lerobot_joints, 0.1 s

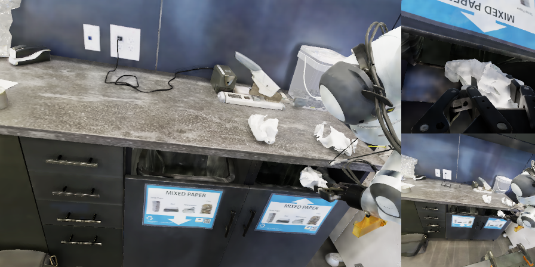R joints 10 72 -44 -116 147 102 -147, 559 -286 -106, 83 15 -54, -23 97 -8, 45. Camera 28 367 451, 81 -25 -53, -18 -97 18
{"j1.pos": 9.7, "j2.pos": 71.9, "j3.pos": -44.5, "j4.pos": -115.9, "j5.pos": 146.7, "j6.pos": 102.1, "j7.pos": -146.7, "grip.pos": 51}

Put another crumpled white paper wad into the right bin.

{"j1.pos": 1.9, "j2.pos": 78.0, "j3.pos": -40.8, "j4.pos": -103.9, "j5.pos": 150.0, "j6.pos": 95.5, "j7.pos": -148.1, "grip.pos": 10}
